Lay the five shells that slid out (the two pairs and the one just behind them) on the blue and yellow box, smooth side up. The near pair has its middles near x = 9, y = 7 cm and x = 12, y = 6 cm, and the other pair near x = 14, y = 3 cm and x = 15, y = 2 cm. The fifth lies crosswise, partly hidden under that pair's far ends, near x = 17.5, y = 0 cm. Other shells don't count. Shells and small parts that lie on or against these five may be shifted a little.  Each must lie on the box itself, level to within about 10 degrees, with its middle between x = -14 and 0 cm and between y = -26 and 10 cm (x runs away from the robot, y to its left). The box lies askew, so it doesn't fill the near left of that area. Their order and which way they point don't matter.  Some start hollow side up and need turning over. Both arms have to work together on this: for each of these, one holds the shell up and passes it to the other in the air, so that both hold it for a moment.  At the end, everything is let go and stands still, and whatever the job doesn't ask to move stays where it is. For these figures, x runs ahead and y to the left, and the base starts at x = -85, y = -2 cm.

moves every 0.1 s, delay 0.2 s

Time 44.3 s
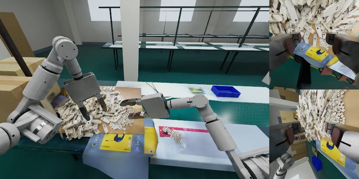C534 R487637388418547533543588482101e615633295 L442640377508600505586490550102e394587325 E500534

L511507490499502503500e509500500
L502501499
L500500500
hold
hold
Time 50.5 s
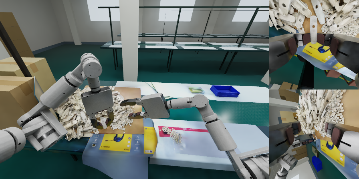C534 R487637388418547533543589482101e615633295 L452655368500600499589500546018e401591324 E500534

L512501493500504499500
L512501493500504499500
L513501493500504499500
L511501494
L510501495500503499500
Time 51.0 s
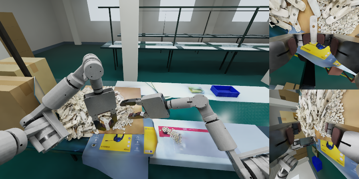C534 R487637388418547533543589482101e615633295 L458655364502600499592499540018e403592324 E500534

L512501494500504499500
L512500493500504499500
L512500493500504499500
L512501494500504499500
L513501494500504499500
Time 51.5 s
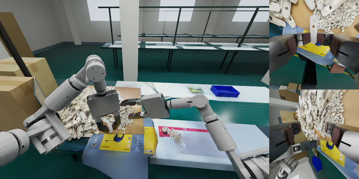C534 R487637388418547533543589482101e615633295 L464655361503600499594497534018e406593323 E500534

L510501494e500496501
L510501494500503500500e499496502
L511500495501504499500
L512501494501504499500
L512501493500504499500
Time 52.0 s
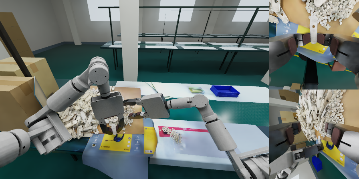C534 R487637388418547533543589482101e615633295 L470656358505600499596496528018e407592323 E500534

L512500493500504499500
L512501493500504499500
L511501495500503499500
L510501495500503499500
L512501493500504499500
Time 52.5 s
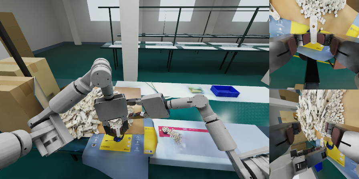C534 R487637388418547533543589482101e615633295 L477656354506600499598494521018e410593323 E500534

L512501493500504499500
L512500493500503499500e502496501
L512500493501503499500e503496501
L511500495501504500500
L511501494500504500500
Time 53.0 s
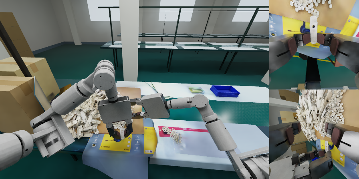C534 R487637388418547533543589482101e615633295 L483657350508600498599492514018e412593323 E500534

L511501494500503499500
L512501494500503499500
L512501494500504499500
L512501493501504499500
L512501493501503499500
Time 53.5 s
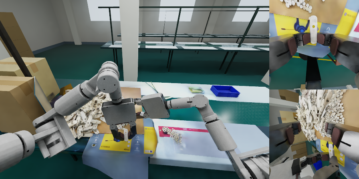C534 R487637388418547533543589482101e615633295 L489657347509600498599491508018e415593322 E500534

L512501493500504499500
L510500494500504499500
L510500494500503499500
L512501494500503499500
L513501493501504499500
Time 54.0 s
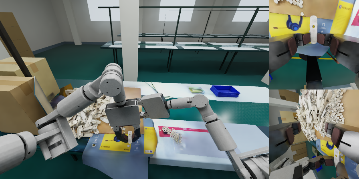C534 R487637388418547533543589482101e615633295 L495658344511599499599489501018e418593322 E500534

L512501493501504499500
L512501493500504499500
L512501494500503499500
L510501495500503500500
L505505497
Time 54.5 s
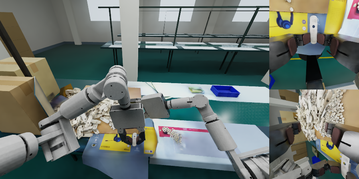C534 R487637388418547533543589482101e615633295 L502658340513599499599487494018e421593321 E500534

L502508499
L500510499
L499511499
L500509500
L500507500
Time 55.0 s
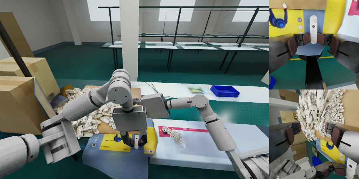C534 R487637388418547533543589482101e615633295 L504662339513599498599487492018e423595320 E500534

L500505500
L500504500
L500500500500500500518
L499497500500500500518
L500496500500500500515
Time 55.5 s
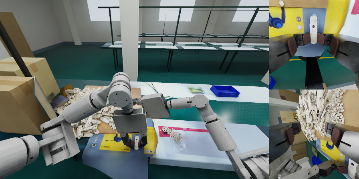C534 R487637388418547533543589482101e615633295 L504664339513599498599487492024e422596319 E500534

L501496500500500499513
L500498500500500499505
L500499499500500500507
L500498500
L500497500
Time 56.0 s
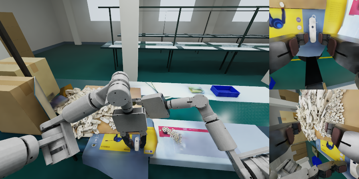C534 R487637388418547533543589482101e615633295 L505663339514599498599486491048e422596320 E500534

L500494500
L500492500
L500489500500500500509
L500486500500500500509
L501487500
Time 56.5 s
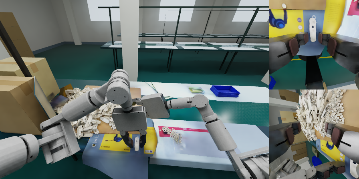C534 R487637388418547533543589482101e615633295 L504660339514599498599486491052e422594320 E500534

L501487500500500500533
L501486500500500500532
L501486501501500500508
L500486501
L500492500
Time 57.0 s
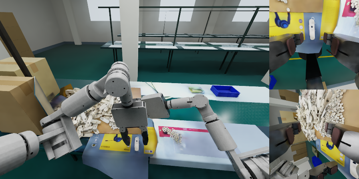C534 R487637388418547533543589482101e615633295 L504653339514599498599486491086e424590321 E500534

L500491500500500500516
L500487500500500500517e499488503
L501490500e498489503
L500496501
hold
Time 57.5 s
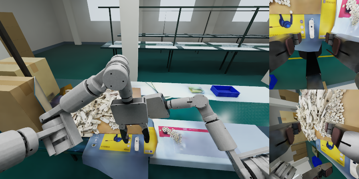C534 R487637388418547533543589482101e615633295 L504647339513599499599487491102e424586322 E500534

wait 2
L489497509500497499500e492502502
L461489530500490498500e473507505
L428481551502482497500e455511506
L408477558504477497500e444512505
L409479549504479498500e448509502
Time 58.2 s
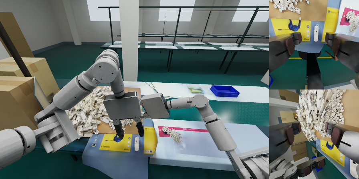C534 R487637388418547533543589482101e615633295 L492643348516599501599484501101e417586323 E500534

L437486530503486498500e466506500
L475494511501494499500e486503499
L496499501
hold
hold
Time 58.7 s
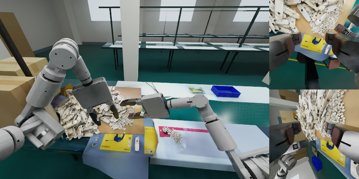C534 R487637388418547533543589482101e615633295 L461636365517598510595481526101e398590324 E500534

hold
L489497511500497499500e494499500
L460489534501489497500e480496500
L427480554503481496500e466492499
L407476558503478495500e459490498
L409478546502480495500e463490496
L438485526501486496500e475493497
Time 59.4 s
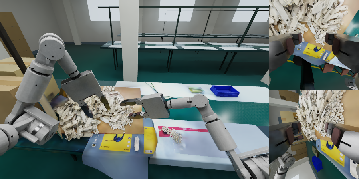C534 R487637388418547533543589482101e615633295 L440630382519597516587476543101e390589324 E500534

L476494508501494498500e490498498
L495498501
hold
hold
hold
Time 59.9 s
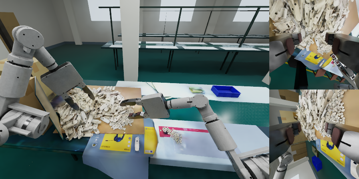C534 R487637388418547533543589482101e615633295 L418625392520596521577471556101e380586323 E500534

R494499498
R489498497
R487497496500499500500
R486497496
R486497497
R486497496500499500500
